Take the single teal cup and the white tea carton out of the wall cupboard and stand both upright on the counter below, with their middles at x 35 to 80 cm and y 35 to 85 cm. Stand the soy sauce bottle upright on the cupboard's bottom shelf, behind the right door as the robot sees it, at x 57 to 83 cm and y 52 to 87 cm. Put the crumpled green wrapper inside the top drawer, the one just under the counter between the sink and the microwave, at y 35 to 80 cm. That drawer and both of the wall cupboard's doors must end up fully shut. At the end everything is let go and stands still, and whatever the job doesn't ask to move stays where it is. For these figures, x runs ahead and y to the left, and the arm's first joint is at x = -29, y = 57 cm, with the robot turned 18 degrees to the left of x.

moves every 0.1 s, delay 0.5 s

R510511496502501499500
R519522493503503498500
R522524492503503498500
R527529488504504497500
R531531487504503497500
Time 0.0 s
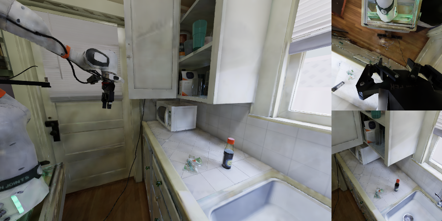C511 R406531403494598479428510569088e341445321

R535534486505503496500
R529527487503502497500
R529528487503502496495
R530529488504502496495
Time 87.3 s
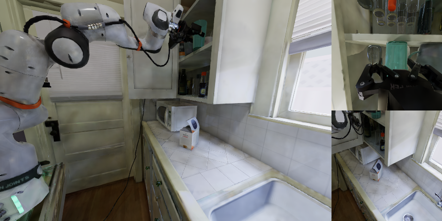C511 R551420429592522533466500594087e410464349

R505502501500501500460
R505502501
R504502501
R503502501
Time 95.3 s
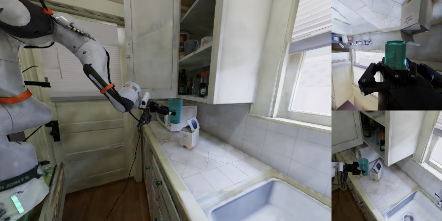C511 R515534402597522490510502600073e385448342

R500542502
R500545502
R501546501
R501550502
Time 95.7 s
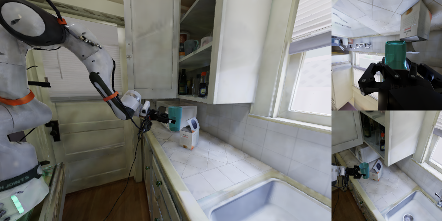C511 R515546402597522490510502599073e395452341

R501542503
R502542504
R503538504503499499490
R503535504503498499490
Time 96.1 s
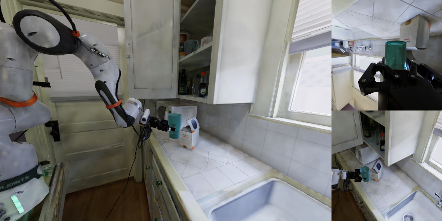C511 R514558402597522490510502599073e403457342

R503528505503498499490
R502525505502498499490e519519499
R502521504502498498490e517518498
R502520504502498498490
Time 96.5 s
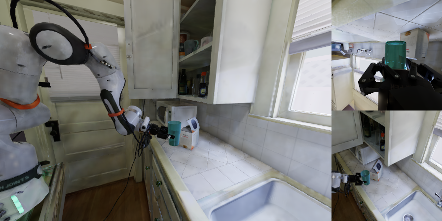C511 R514570401597522490510503599073e411463342

R501517504503498499490
R501515504503498499490
R501513504503498499490
R501512504503497499490
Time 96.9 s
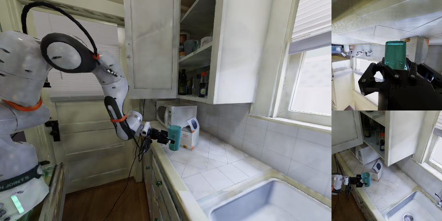C511 R514577401597522489511503599073e416468343

R500511504503497499490e510510493
R500511503503497499490e510511492
R500512502503498499490
R500511502503498500490
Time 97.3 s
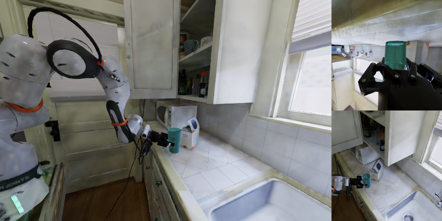C511 R515581401597522489511503599073e419471342

R500508503503498500490
R500505504502498500516
R500503503502498499516
R499503503502498499516
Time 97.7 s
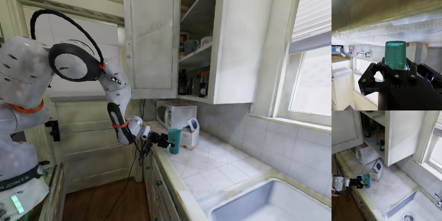C511 R515583402597521489510503599073e421473342

R499504502502498500509
R498504501
R498504500
R498502500
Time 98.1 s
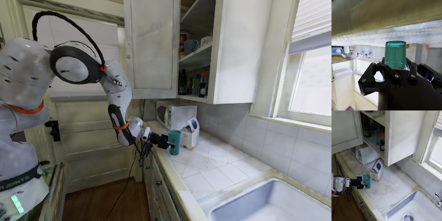C511 R515585401597522489511502599076e422475341

R498501500
hold
hold
hold
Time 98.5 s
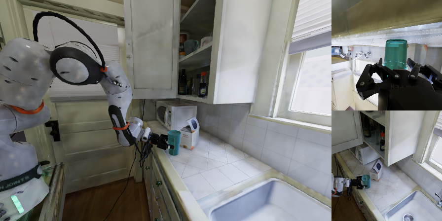C511 R515585402597521491509501600089e423475341

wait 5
R489498500
R477497500
R463493501
R455487500
R463485497
R463480498499502498500e485482500
R463477500499502498500e483481499
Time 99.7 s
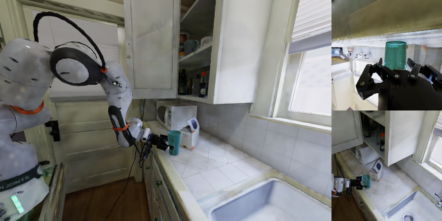C511 R514586403597522492509500600089e423475341

R458476501
R466480499498502499500
R460472506498502500488
R454464514499501501488
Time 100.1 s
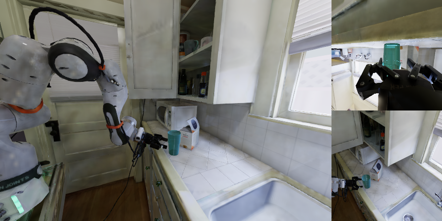C511 R503586405597524494506499600089e420472341

R447455522499500502482
R442449526498499503491
R441448527497498504482e431456508
R443448526497498504490e421457508
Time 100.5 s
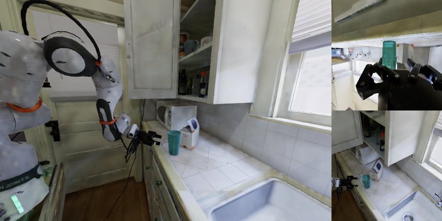C511 R492581408597524495506499600087e415467341

R445449526496498504482
R446450526496498503490
R446450527496498503482
R446452528496498503490
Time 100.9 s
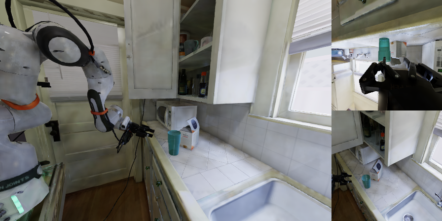C511 R476571416596529496505497600067e405459343

R443454531497498505482e505499476
R442452534498498507490
R445450534499499508482
R448449533499500510490
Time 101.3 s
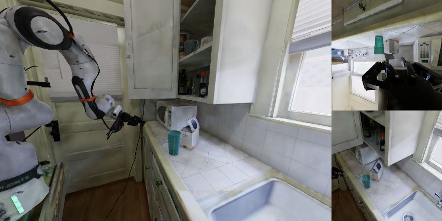C511 R458557426594534499502497600048e387449344

R448449532499501510481
R446449533499500509490
R453445534498500508482
R462442534498500507491
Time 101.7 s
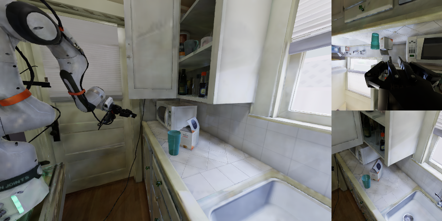C511 R440546436594535503497500600029e380446341

R487441528498501506492
R508442522498502505500
R525447515498503504500
R533452510497503504500
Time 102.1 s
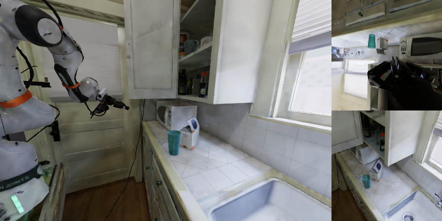C511 R424533446590542506494499600009e382447339

R535460500498503504500e522506491
R535465493498503503500e526508487
R528475485498502503500
R521483480498501503500
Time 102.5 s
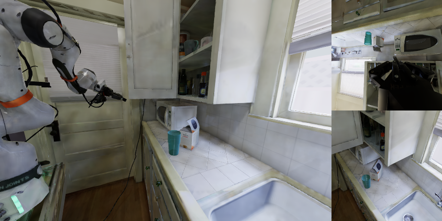C511 R419518456589545508491498600000e381446339

R515489477499501503500
R511492475
R511493471
R512494467499499501500
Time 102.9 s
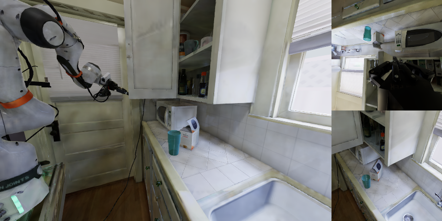C511 R428508457589545506493499600000e384447337

R517494461
R520494457
R525495454
R528495452
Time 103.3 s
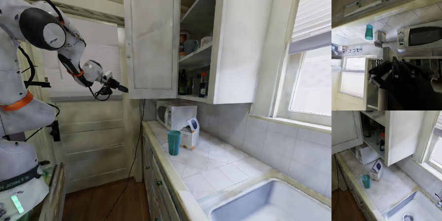C511 R432506452588546506494499600000e390449332

R524495460
R527495462499499502500
R530494464
R530494466
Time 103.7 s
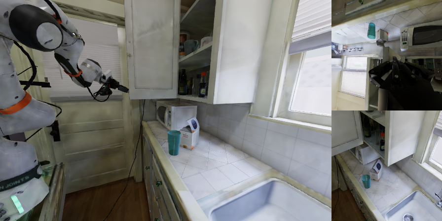C511 R436506443589545506494500600000e395452323

R536495467
R540495470500498501500
R543496472
R534498480500498502500
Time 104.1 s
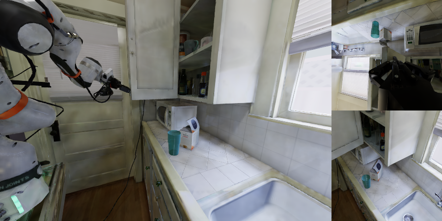C511 R444506432589546506493500600000e400457311

R537500482500498503500
R540500485500498502500
R546500485
R540500487
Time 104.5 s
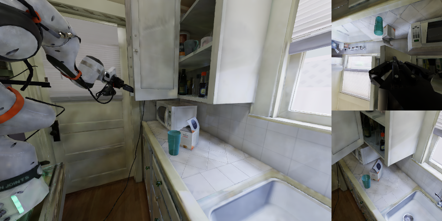C511 R454505424589545506493500600000e402463301

R544499488
R547497491
R553496492500498502500
R546496494
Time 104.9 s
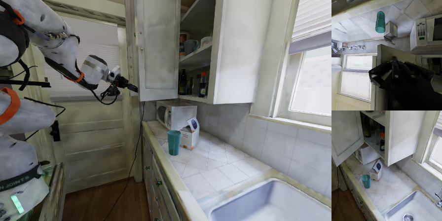C511 R464505418589544507492500600000e403467293

R548496495
R550497497
R555497499
R548497500
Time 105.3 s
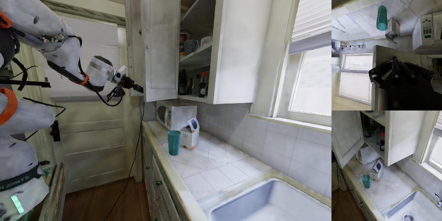C511 R474505415589544508491500600000e404470290

R550497503499499501500
R551497506
R556498508
R548498507
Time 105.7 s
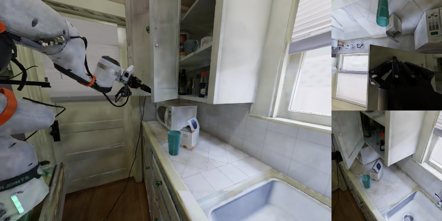C511 R486505413589544509490500599000e405473288

R551498506
R553497506499499500500
R558498506
R550499504
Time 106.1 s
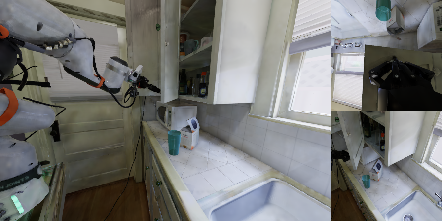C511 R498505412589544510489500599000e408474290

R552499504
R552499506
R552500508499499501500
R542501507
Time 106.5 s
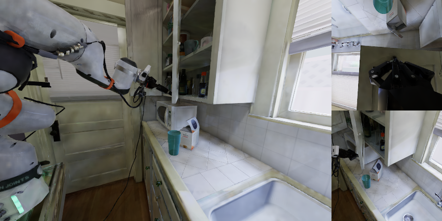C511 R509505414589544511488500599000e412476293

R539502507
R535503507
R533503507
R528504506
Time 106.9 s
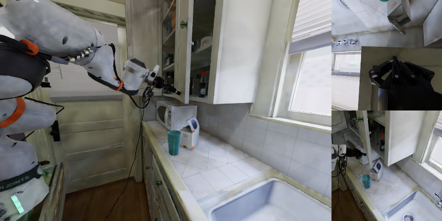C511 R521504414589543511488500599000e416478296

R526504506
R524505505
R523505504
R520505504500499501500
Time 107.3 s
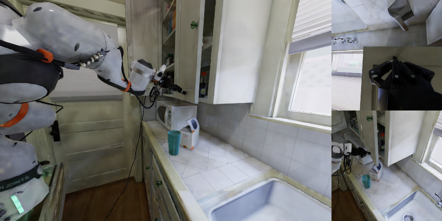C511 R530504415590543512487500599000e419480300

R519505503
R518506503
R518506503
R519506503
